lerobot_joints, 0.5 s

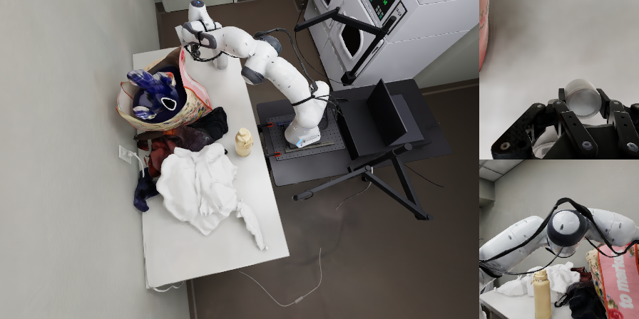R joints -35 56 -29 -60 38 120 101, 545 -619 116, 26 -4 -97, 17 -98 9, 45. Camera 465 471 1196, -6 -29 -95, -98 20 0
{"j1.pos": -34.7, "j2.pos": 56.5, "j3.pos": -28.8, "j4.pos": -59.9, "j5.pos": 38.0, "j6.pos": 120.0, "j7.pos": 101.3, "grip.pos": 51}

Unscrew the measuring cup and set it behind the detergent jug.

{"j1.pos": -35.6, "j2.pos": 65.6, "j3.pos": -26.8, "j4.pos": -57.3, "j5.pos": 42.9, "j6.pos": 129.7, "j7.pos": 110.8, "grip.pos": 5}
